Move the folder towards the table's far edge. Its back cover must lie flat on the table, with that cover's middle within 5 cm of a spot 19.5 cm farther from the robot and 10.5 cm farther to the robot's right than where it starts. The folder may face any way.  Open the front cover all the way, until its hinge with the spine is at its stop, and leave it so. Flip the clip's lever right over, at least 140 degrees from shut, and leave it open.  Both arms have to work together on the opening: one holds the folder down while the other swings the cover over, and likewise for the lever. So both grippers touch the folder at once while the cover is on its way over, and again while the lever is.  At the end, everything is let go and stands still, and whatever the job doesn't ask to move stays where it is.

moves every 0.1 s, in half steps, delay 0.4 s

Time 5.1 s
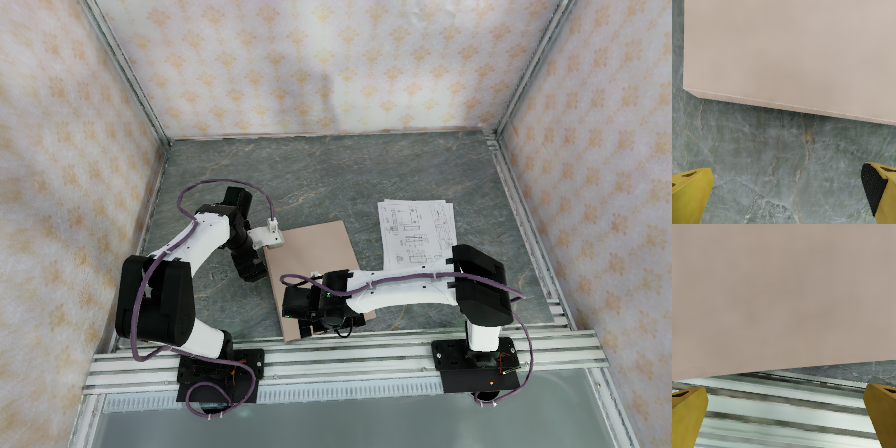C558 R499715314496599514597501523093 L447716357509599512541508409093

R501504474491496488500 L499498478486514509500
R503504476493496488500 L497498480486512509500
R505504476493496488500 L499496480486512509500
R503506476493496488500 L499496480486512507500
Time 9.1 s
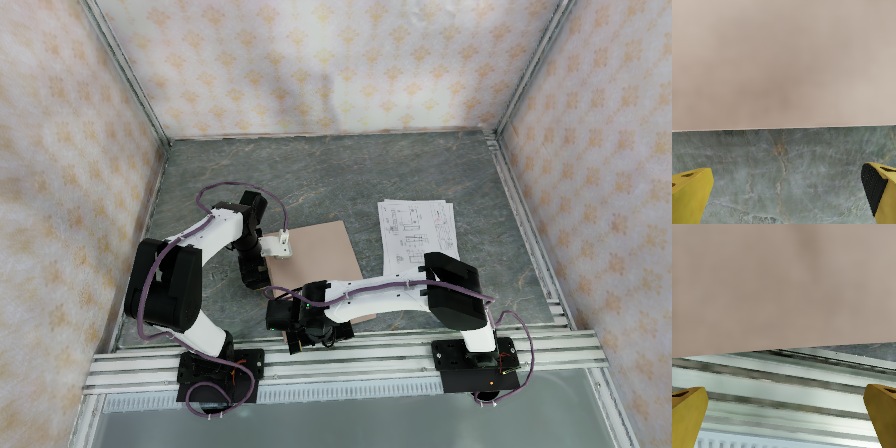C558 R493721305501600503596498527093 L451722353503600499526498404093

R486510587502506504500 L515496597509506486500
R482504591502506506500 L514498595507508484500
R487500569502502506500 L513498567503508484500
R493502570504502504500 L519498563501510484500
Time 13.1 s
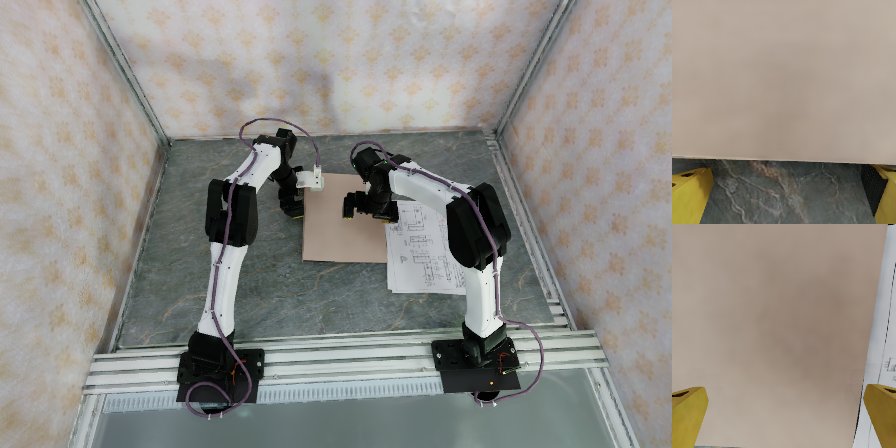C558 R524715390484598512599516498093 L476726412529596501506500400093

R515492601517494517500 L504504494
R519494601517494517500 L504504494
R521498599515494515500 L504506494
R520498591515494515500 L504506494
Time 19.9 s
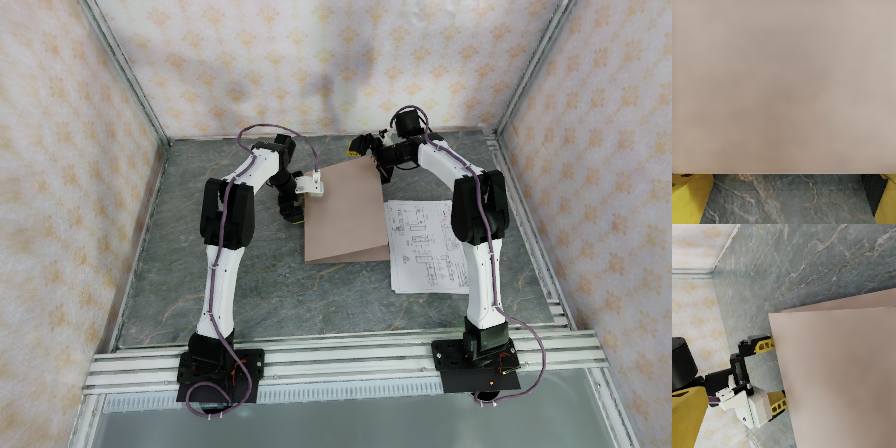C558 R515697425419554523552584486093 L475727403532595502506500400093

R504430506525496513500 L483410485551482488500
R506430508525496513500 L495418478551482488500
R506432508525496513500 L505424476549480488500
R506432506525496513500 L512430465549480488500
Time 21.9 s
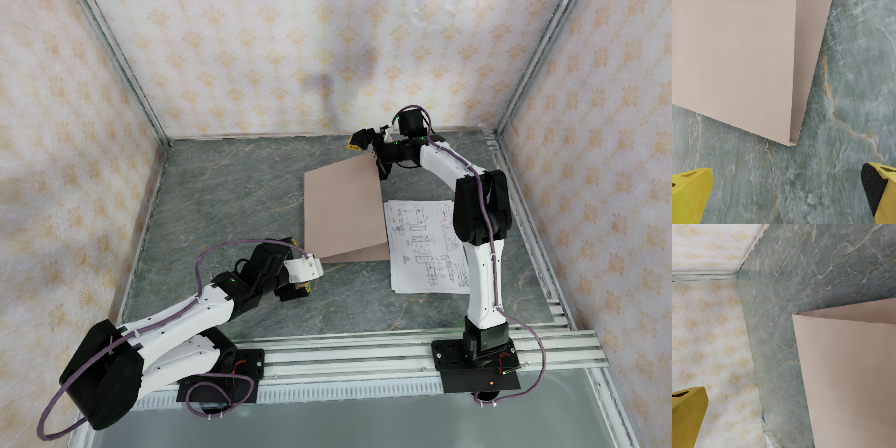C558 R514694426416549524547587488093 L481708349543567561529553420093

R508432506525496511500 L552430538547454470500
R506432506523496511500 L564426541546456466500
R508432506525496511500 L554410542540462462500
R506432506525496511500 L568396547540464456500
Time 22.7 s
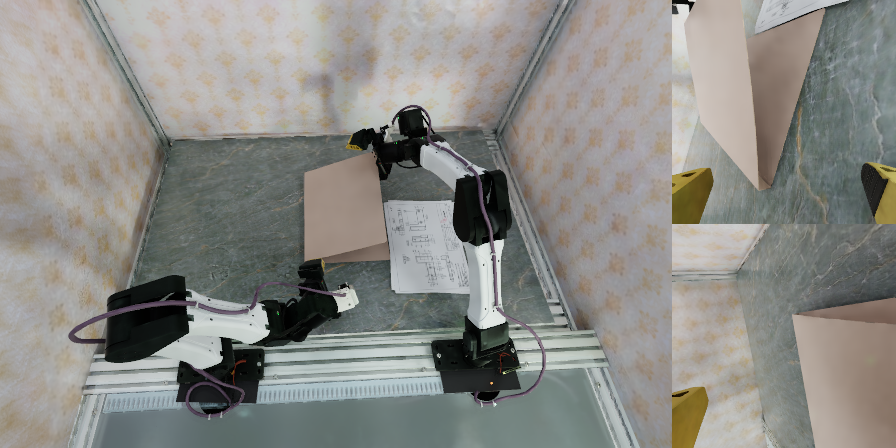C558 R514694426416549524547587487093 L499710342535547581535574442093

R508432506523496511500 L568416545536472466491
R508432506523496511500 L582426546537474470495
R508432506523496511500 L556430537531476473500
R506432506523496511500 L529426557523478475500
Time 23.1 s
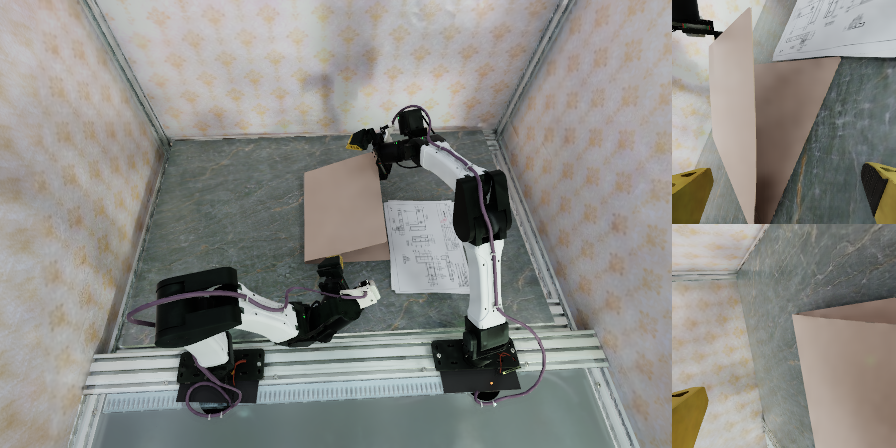C558 R514694426416549524547587488093 L511708345534536587544576452091

R508432508525498511500 L508426576519480477500
R506438508522498509500 L506432586515482481500
R506446508520498509500 L501446572511484485500
R506456506518498507500 L505452558509490488500
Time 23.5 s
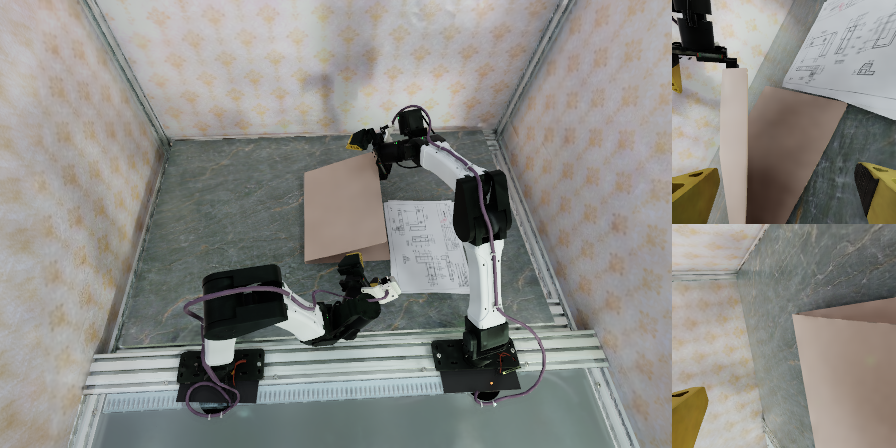C558 R514694426416548524547588488093 L524706349533524591549578462085

R506458508518498507500 L508454550509492486500
R506458508518498507500 L508456552509492486500
R506456508518498507500 L503454554509490486500
R506458508518498507500 L502452548511492485500
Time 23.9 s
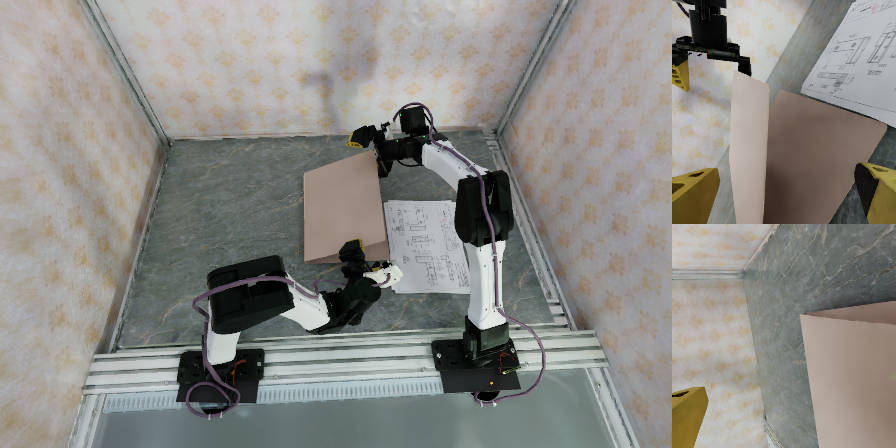C558 R515691426415547524546588490093 L523704358528521594553578466085

R506458508518498507500 L504450544511492485500
R506458508518498507500 L506452542511492485500
R506458508518498507500 L506450544511490485500
R506458508518498507500 L504450544511490485500
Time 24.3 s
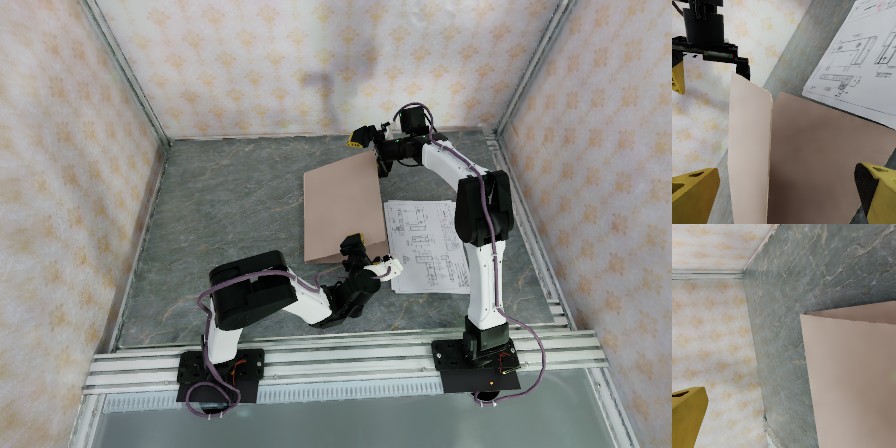C558 R515691426415547524546588490093 L524704362529522593552578466085

R506460506516498507500 L502450538511490485500
R502468504514498505500 L500452532509490486500
R498482502510498504500 L501452528509490486500
R498494502506498502500 L499452526511490485500
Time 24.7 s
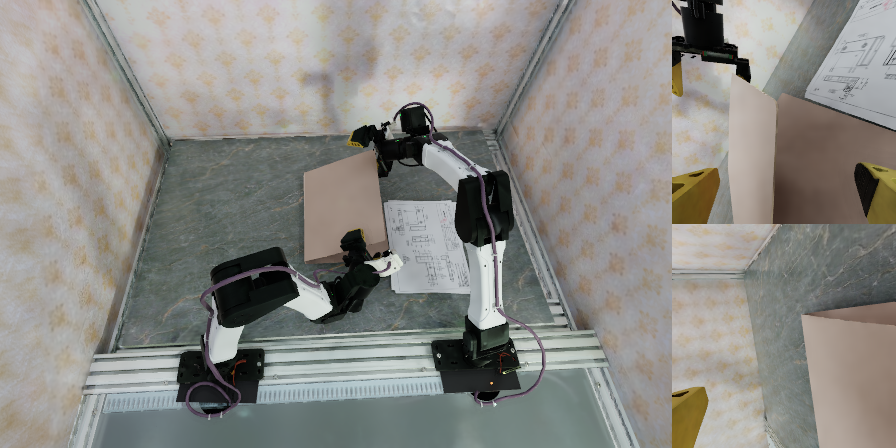C558 R515690427415546525545589491093 L524704365529522593552578466085

L499452528511490485500
L497454528511488485500
L497454526509488486500
L497454526509488486500
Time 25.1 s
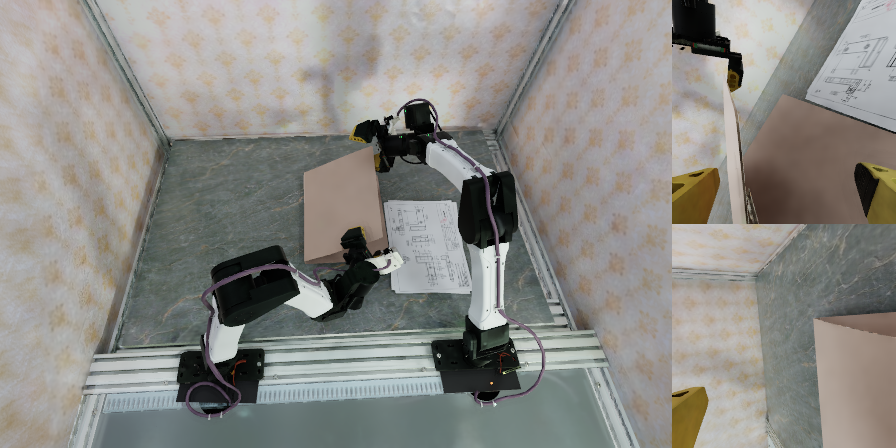C558 R516686427414542527543590496093 L525704366529522593552578465085

L497454526509488486500
L497452526509488486500
L497452526511488485500
R500504500 L497452526509488486500
R500504500 L497454526509488486500
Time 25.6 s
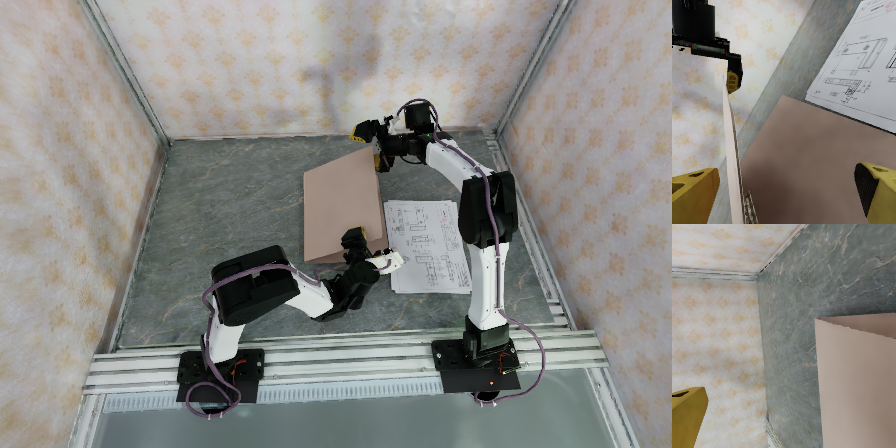C558 R515686427413542527542590496093 L525704366530522593552578465085

R500504500 L497452526509488486500
L497452526509488486500
L497452526509488486500
L497454526509488486500
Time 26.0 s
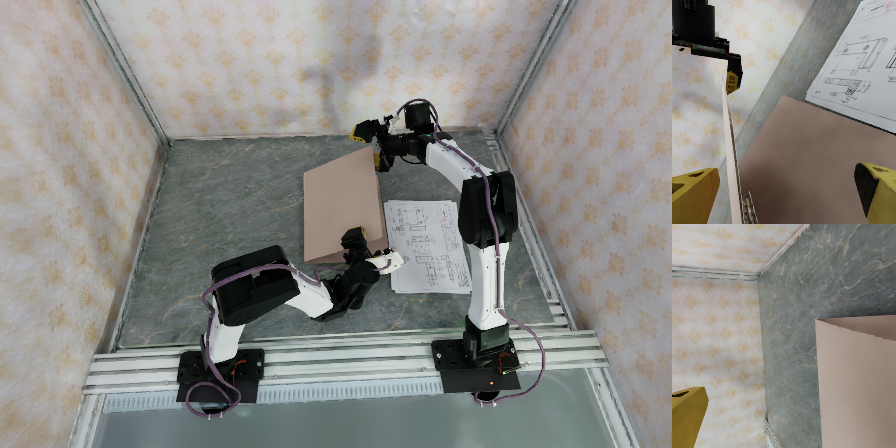C558 R515685427413541527542591498093 L525704366530522593552578465085

L497454526509488486500
L497458522509490488500
L495464518508490490500
L495464518508490490500
L495464518508490490500
L495466518508490490500
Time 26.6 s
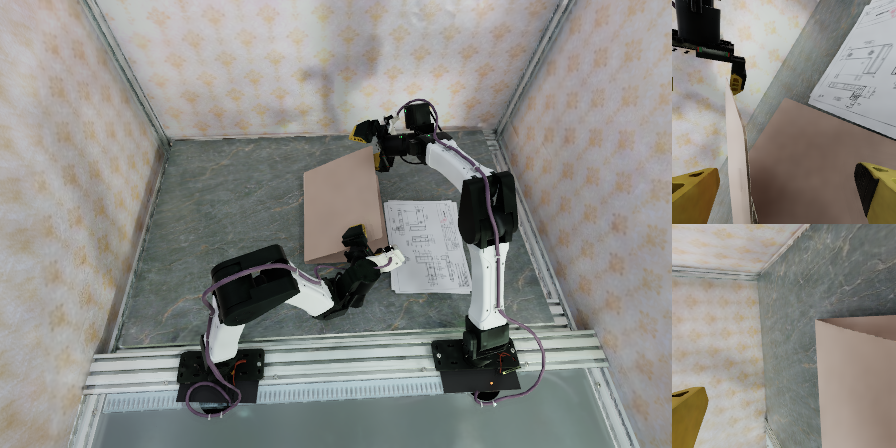C558 R515686427413541527542591498093 L525702367530521593553577466085

L495466518508490490500
L493470516508492492500
L493474514508492492500
L493474512508492492500
L493476512506492494500
L493478512506492494500
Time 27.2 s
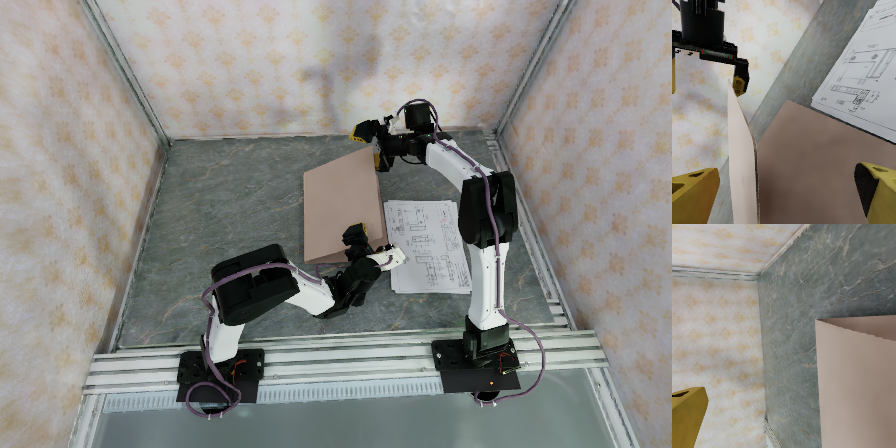C558 R515686427413541527542591498093 L526701368529520594554577467085

L492478510506492494500
L492478510506492496500
R524508497500500496460 L486472511504492492461
R548512496500500494460 L480468511500492490461
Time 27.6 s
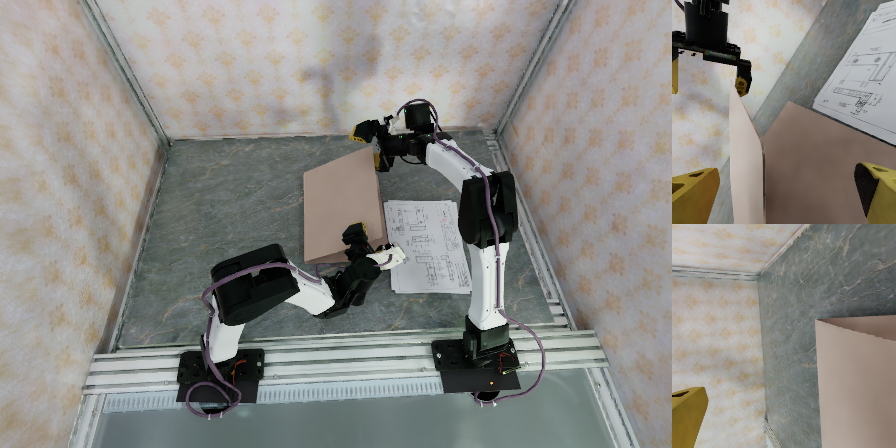C558 R515686427413541527542591498093 L526701368529519594555577467085

R576516492498498490460 L474462511497492486480
R592514488498498490476 L472458509495492484500
R591510480498494490486 L472458505493494484500
R559502475498492492500 L476470503493496488500
R553504468496490492500 L472472501493496488486
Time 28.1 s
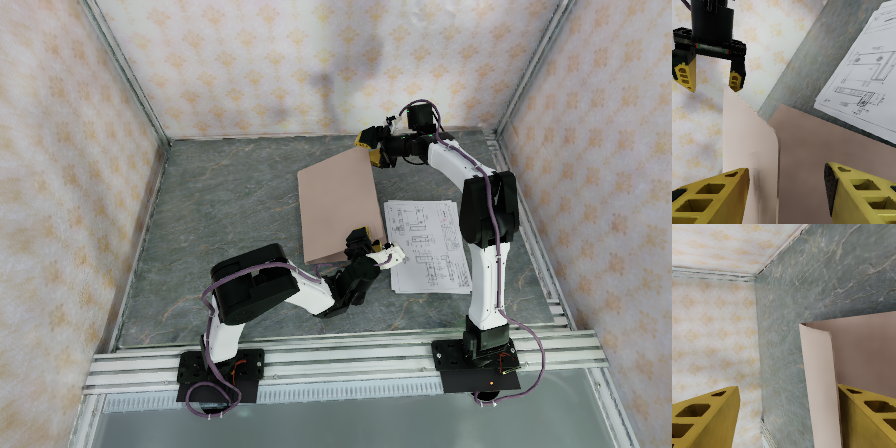C558 R519687428414543528544590498049 L525700369529519594556576468046

R557506467496490492500 L468472501491494486486
R569508467498490490500 L462468502489494484492
R558524457497494484493 L458466502487492483500
R539540444499496476493 L456468500485490481500
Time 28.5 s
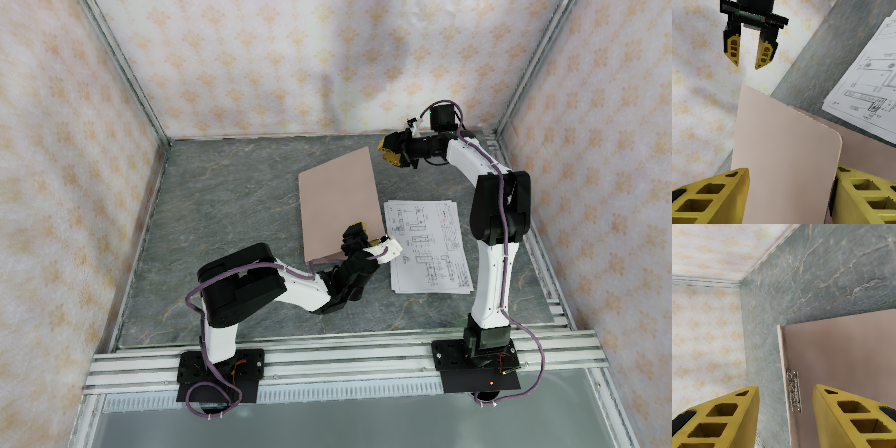C558 R534691429417548529549587498031 L523696369528520594560573467043

R515550435497494472500 L460476500485490483500
R497560434497496468500 L460480498485490483500
R485568439498498464500 L458480500485490483500
R479574437498498462500 L458476500485488483500
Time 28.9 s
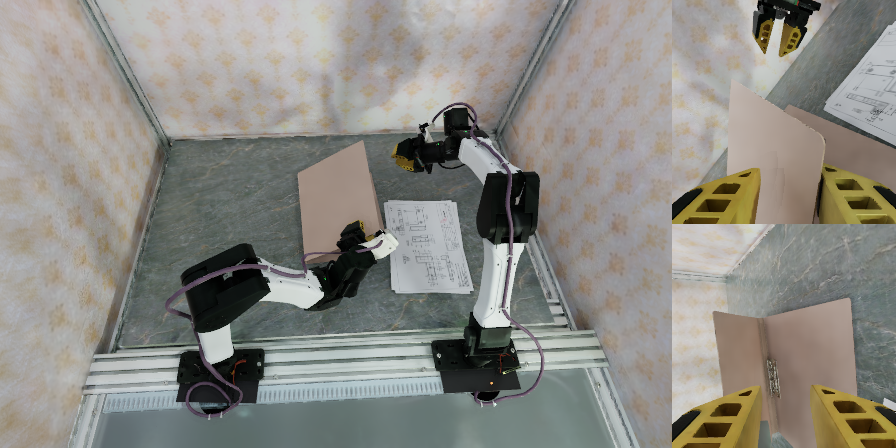C558 R544695426419552527554584499026 L521692370529523593564567464032

R464564450502498464500 L456474500485488483494
R452552460504500468500 L456472498483488481494
R453540470507502472500 L458472500485488483500
R443528475503504476500 L458470500485486481500
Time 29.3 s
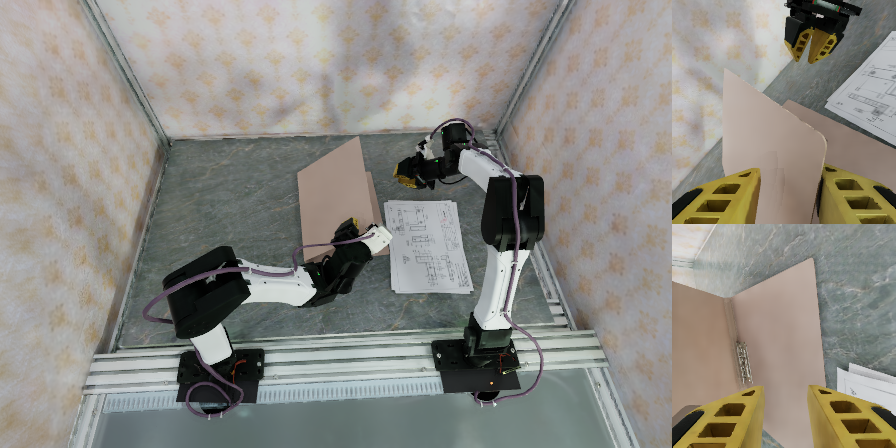C558 R545705415426563523565576497025 L517690369528527592570560461032

R437522481501506478500 L460468500487486481500
R439516485501508482500 L464466502489486480500
R435520479499508482500 L462458502489486478500
R435526477497508482500 L462456504489484476500
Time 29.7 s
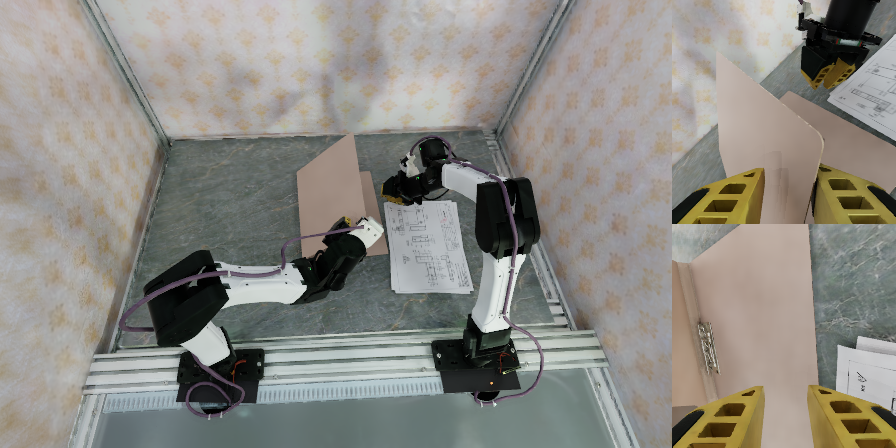C558 R536714406435573520575567501025 L513688369527532591575552459027

R441526479495510482500 L462456504491484478500
R443540475495510482500 L458456502489482476500
R447552474495510480500 L454456500489482476500
R471566477495510484500 L450452500487480475500
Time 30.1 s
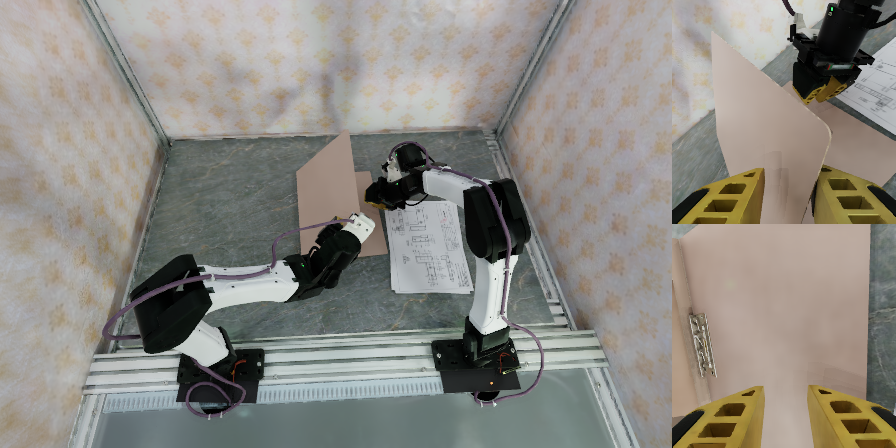C558 R523716402440578520580560504025 L508686368524538589580544459027

R495580476493512486500 L448452500487480473500
R519590477491512488500 L436456499483474469495
R525592477493512488500 L424460496480470465495
R517570487496510492500 L416464494478466461500
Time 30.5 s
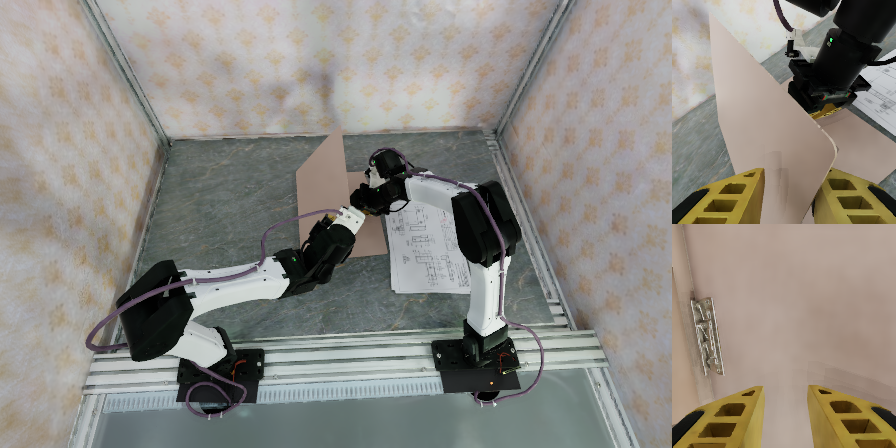C558 R514717398443580519582557506025 L503684368522542588585536462027

R512552495496510492500 L414466492478466459500
R514552489491508488500 L411474490478466459500
R517554487489508486500 L409478488476466461500
R517554485487508487500 L405486488476466461500
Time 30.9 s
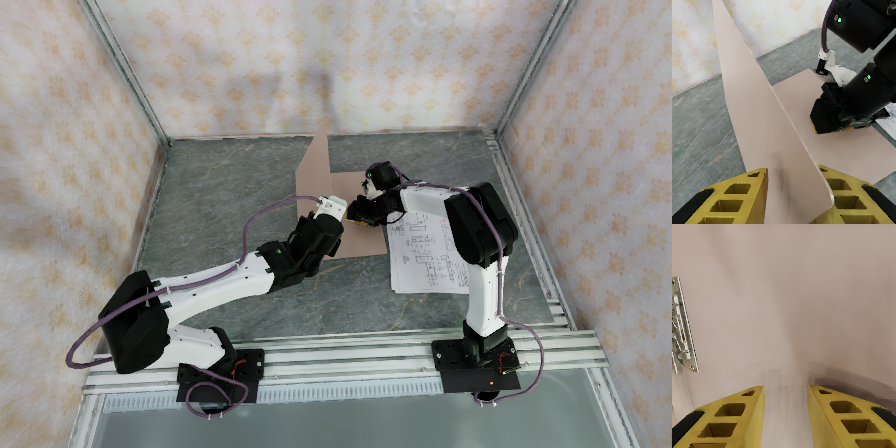C558 R514724394444580521582557505024 L493679368517548586594518471022

R517552485487508487500 L405490486476466461500
R517552485487508487500 L405500484476470461500
R517552485487508487500 L407508482474474461500
R517552485487508487500 L435510481481484471500
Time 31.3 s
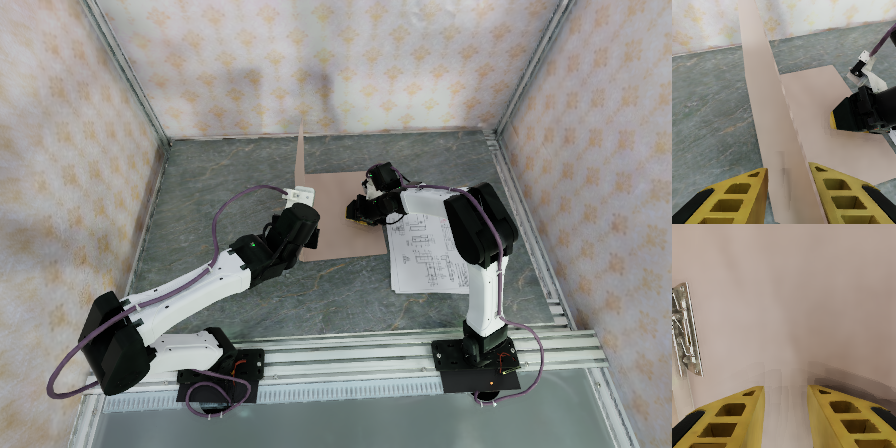C558 R513724395443579521582557506024 L481677368513554583599500485022

R517552485487508487500 L441524479479488471506
R517552485489508486500 L441536477477488471506
R517552485489506486500 L443538479479488475500
R517552485489506486500 L443544477479488475500
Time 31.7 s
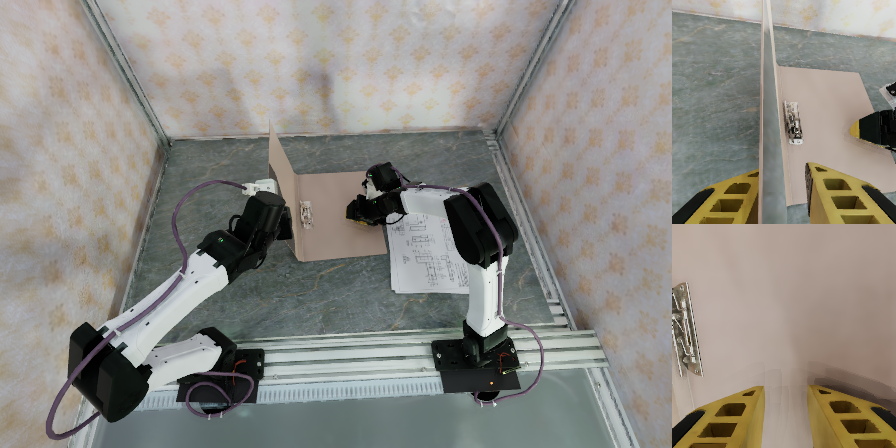C558 R513724395443579521582557506024 L466677369509560579598481504022

R517552485489506486500 L447548476477492473500
R517552483489504486500 L449544478479492475500
R517552483489504486500 L451550478481492473506
R517552483489504486500 L457556480483494471506
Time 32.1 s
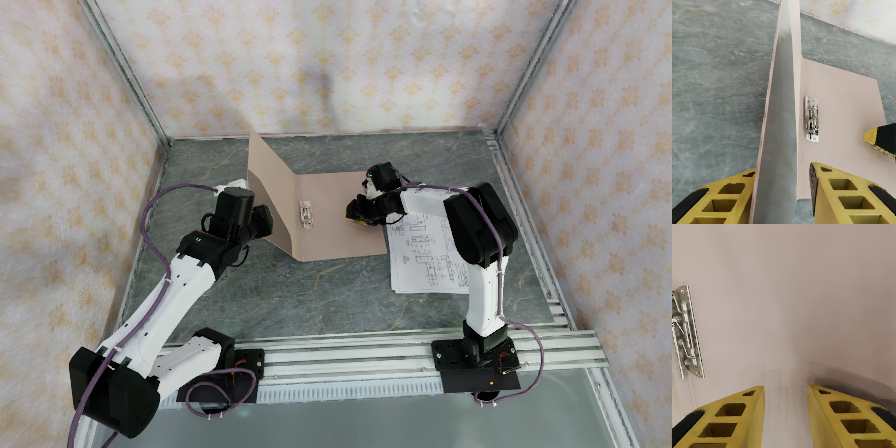C558 R513724395443579522582558504024 L455680368509566574594470516027

R517552483489504486500 L459558482483496473500
R517552483489504486500 L461562488483496473511
R517552483489504486500 L470566491483500473511
R517552483489504486500 L472566493485500475506
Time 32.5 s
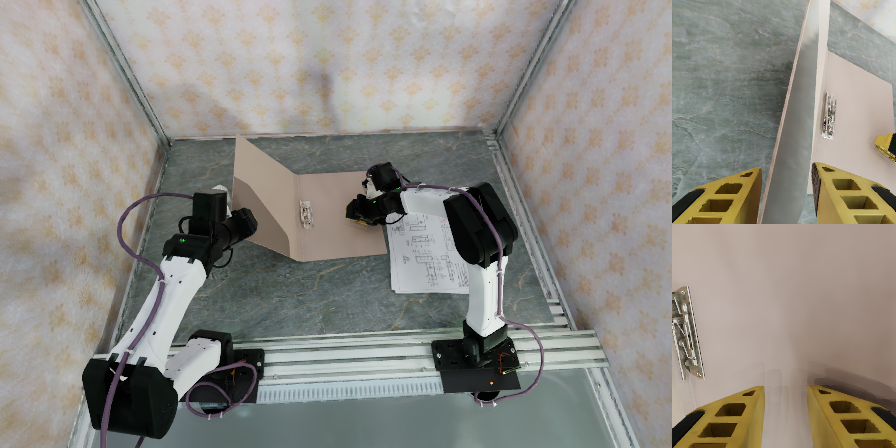C558 R513724395443579522581558504024 L444687367512572568587459528031

R517552483489504486500 L476566495487500477510
R519552483489504486500 L478566499489500476510
R519552483489504486500 L480560499489500478505
R519552483489504484500 L482566497489498478500
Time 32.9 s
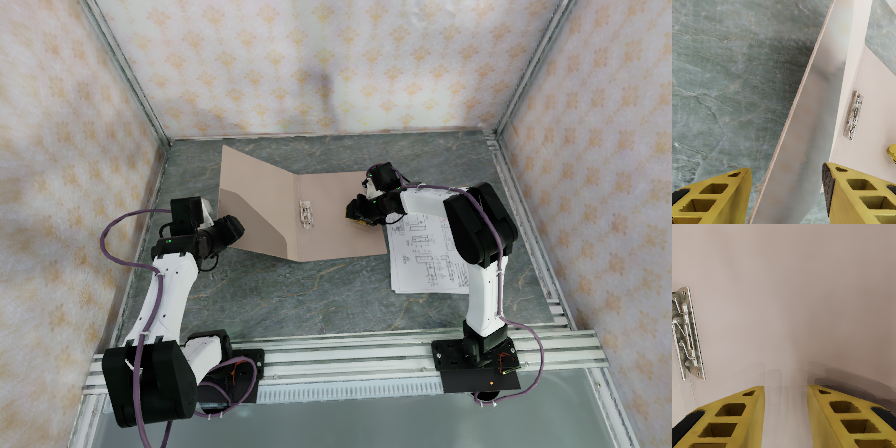C558 R513724395443579522581558504024 L435698365517578560577452542043

R519552483489504486500 L486568495487496479500
R519552483489504486500 L492556494491498482500
R519552481489504486500 L497552478493496484506
R519552479487504487500 L498556458491492486506
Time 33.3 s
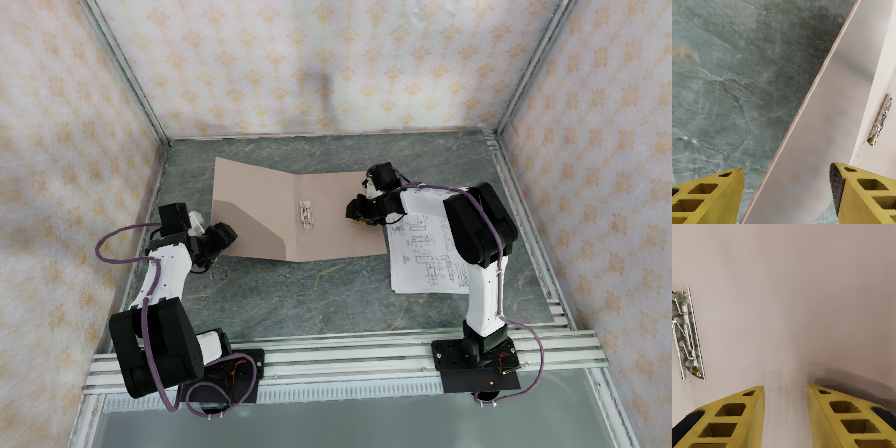C558 R513724395443579522581558504024 L429709364523582552568448552053

R519552479487504487500 L503548432489492488500
R519552479487504487500 L507530426494494492500
R519552479487504487500 L519492433504508504500
R519552477487504487500 L533470434507518516500
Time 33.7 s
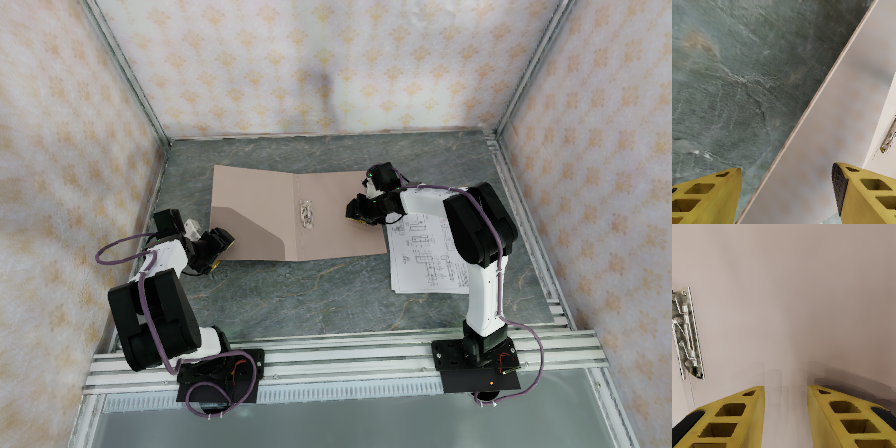C558 R513724396443579523581558504024 L427719362529583548560445558059

R519552477487504487500 L548454458509526526500
R519552479487504487500 L555452473507528532500
R519552477487504487500 L563466483504528538500
R519552477487504487500 L554470491502520540500
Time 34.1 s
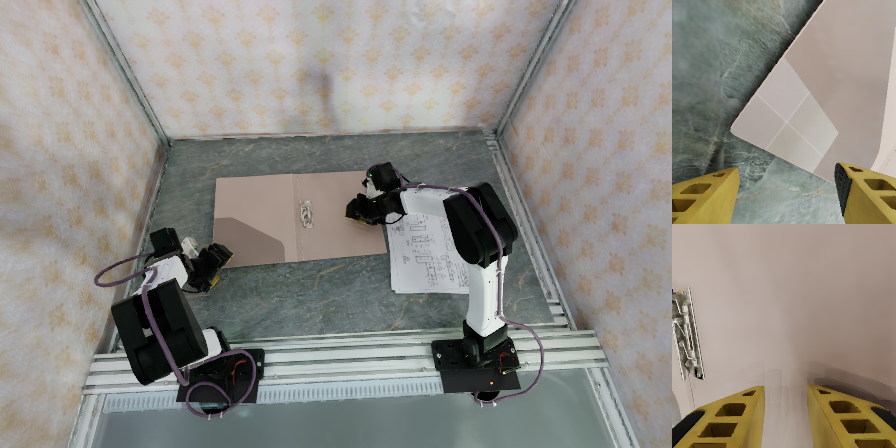C558 R513724396443579523581558504024 L427721354528583549558445560059

R519552477487504487500 L552474508506512542460
R519552477487504485500 L549476522512506541460
R519552477487504485500 L529478525514498535460
R519552477487504485500 L526482541518494533480
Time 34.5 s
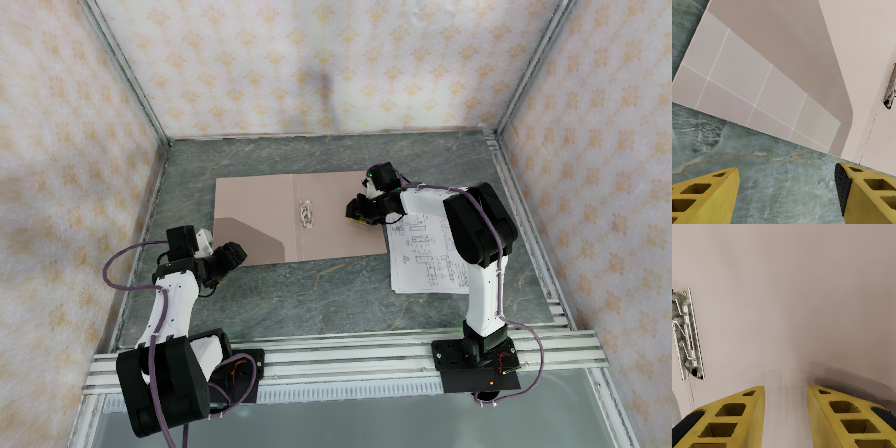C558 R513724396443579523581558504024 L438712353526581552576450541059

R519552477487504485500 L532486553521494531494
R519552477487504487500 L549488560525498531500
R519552477487504487500 L553484564529500529500
R519552477487504485500 L555478571531498529500
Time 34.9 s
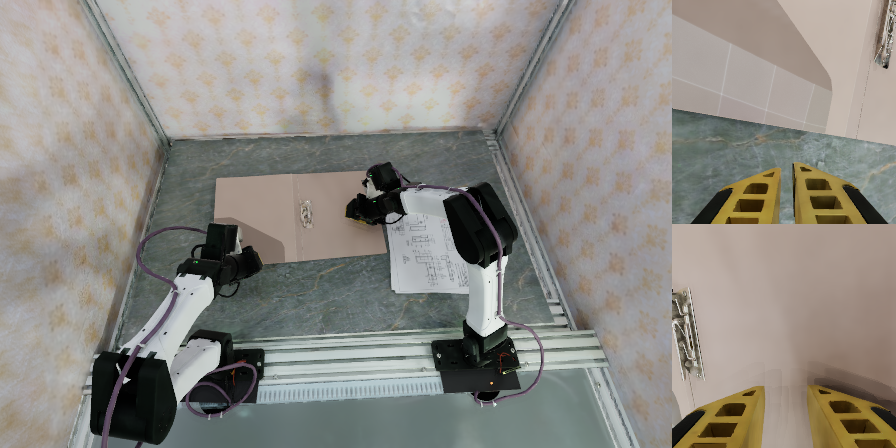C558 R513724396443579523581558504024 L450712352520585550588463528003

R519552477487504485500 L558476573533500528500
R519552477487504485500 L561478573535502528500
R519552477487504485500 L559480569535502526500
R519552477487504485500 L555480565533502524500
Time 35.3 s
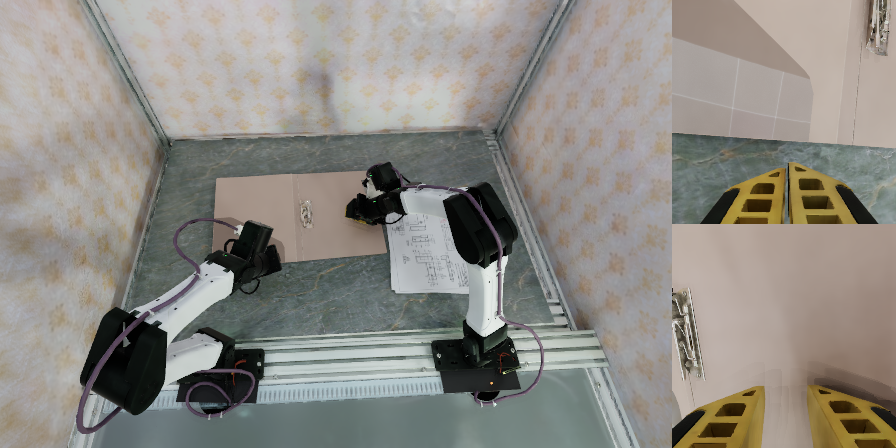C558 R513724396443579523581558504024 L461716357510585552596478518000

R519552477487504485500 L537474554529498519500
R519552477487504485500 L524480549525498515500
R519552477487504485500 L516488543523498513500
R519552477487504485500 L518498539519500515500
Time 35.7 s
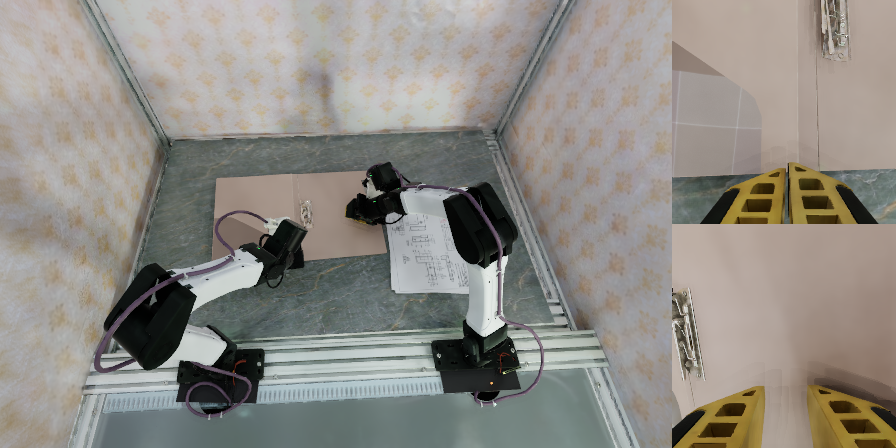C558 R513724396443579523581558504024 L472718364504582557599488510000

R519552477487504485500 L518498535519500513500
R519552477487504485500 L518490533519500511500
R519552477487502485500 L513484531518500509500
R519552477487502485500 L511484529517500511500
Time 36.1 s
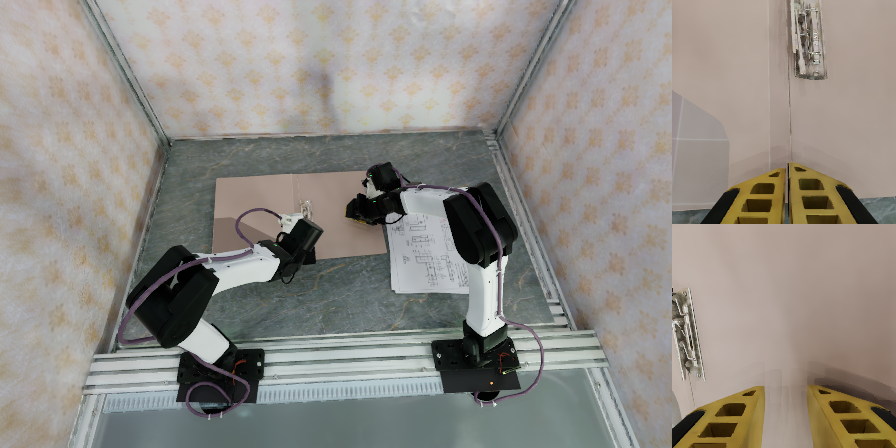C558 R513724396443579523581558504024 L477720369501578562599493508000

R519552477487504485500 L511486528517500511500
R519552477487504487500 L509488528515500511500
R519552477487504487500 L507488526514500509500
R519552477487504485500 L505484522514500509500
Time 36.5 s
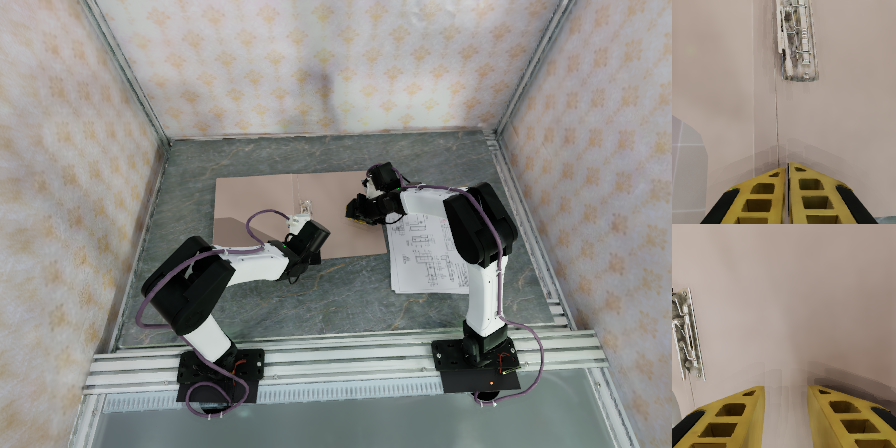C558 R513724396443579523581558504024 L480722371499577564600496506000

R519552477487504485500 L503480518514500507500
R519552477487504485500 L501480516512498507500
R519552477487504485500 L499480516510498508500
R519552477487504485500 L497482514510498508500
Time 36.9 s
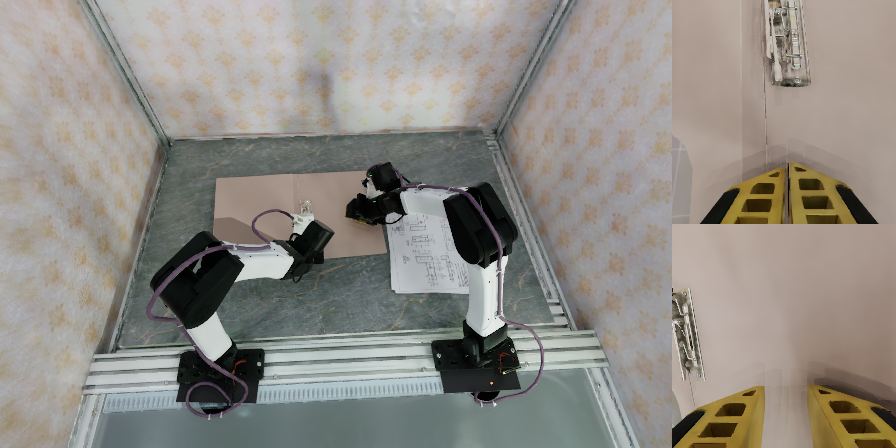C558 R513724396443579523581558504024 L481724373499576565600498504000

R519552477487504485500 L497482514510498508500
R519552477487502485500 L497484512510498508500
R519552477487504485500 L497484512510498508500
R519552477487504487500 L497484512510496508500
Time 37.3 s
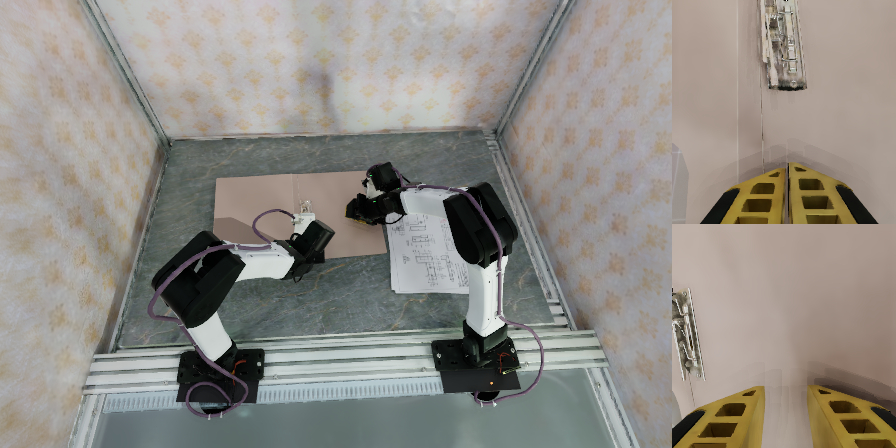C558 R513724396443579523581558504024 L482723373499575566600498504000

R519552477487504485500 L497484512510496508500
R519552477487504485500 L497484512510496508500
R519552477487504485500 L497484512510498508500
R519552477487504485500 L497484512508498508500
R519552477487502485500 L496486510508498506500
R519552477487502485500 L496488510508498506500
R519552477487504485500 L496490508506498506500
R519552477487504487500 L496490508506498506500
R519552477487504485500 L496490508506498506500
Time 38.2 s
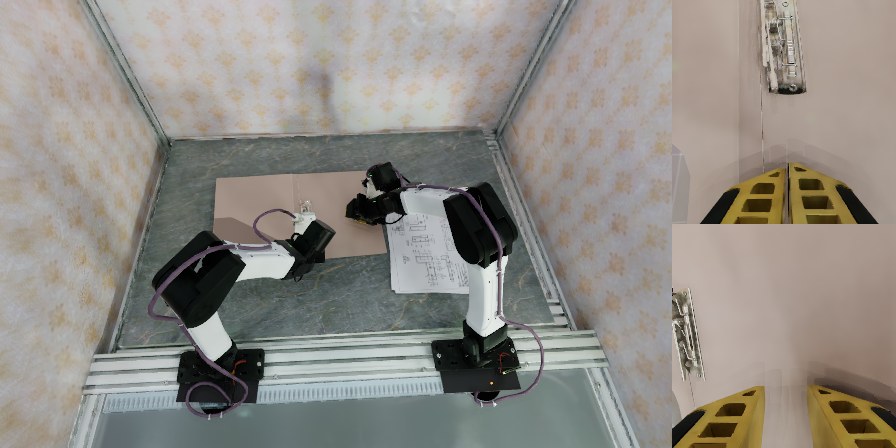C558 R513724396443579523581558504024 L482723374498574567600499504000

R519552477487504485500 L496490508506498506500
R519552477487504485500 L496490508506498506500
R519552477487504485500 L496490508506498506500
R519552477487504485500 L498490506506498504500
R519552477487504485500 L498492504
R519552477487504485500 L498496502
R519552477487502485500 L500496502
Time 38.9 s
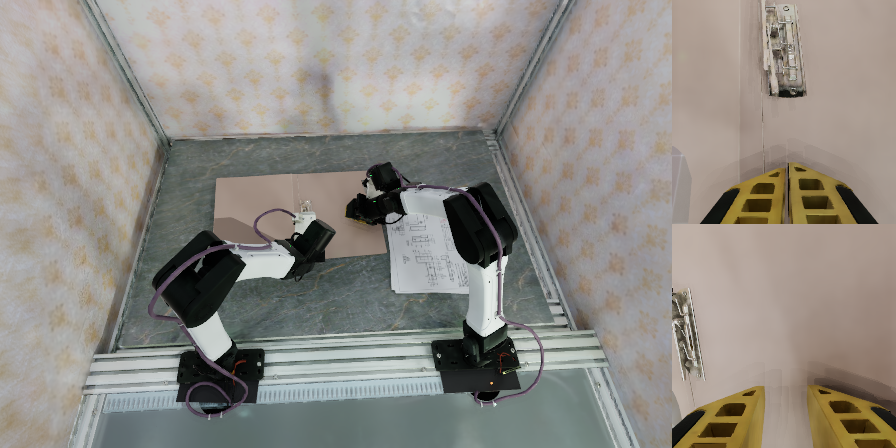C558 R513724396443579523581558504024 L482722374497573568600500504000

R519552477487502485500
R519552477487504485500
R519552477487504485500 L498504508
R519552477487504485500 L497512514500498500500
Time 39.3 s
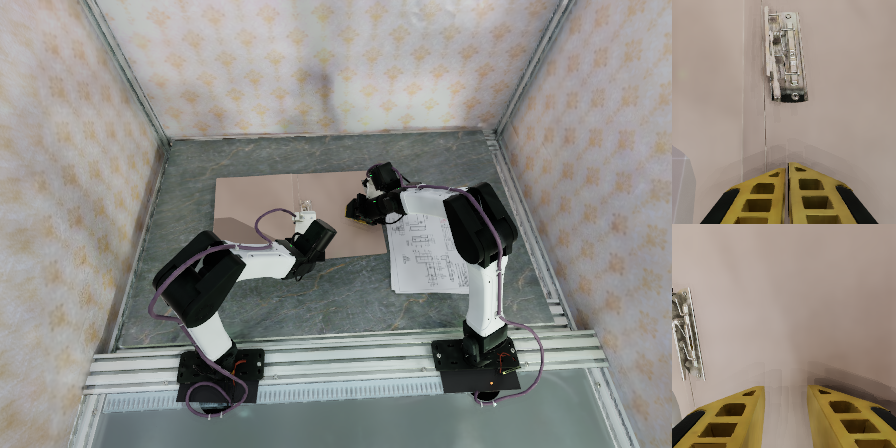C558 R513724396443579523581558504024 L481722375496572569600501505000

R519552477487504485500 L491524524500494500500
R519552477487504485500 L488532533500490500500
R519552477487504485500 L484532541502490498500
R519552477487502485500 L482528547502488498500
R519552477487504485500 L480526543500492500500
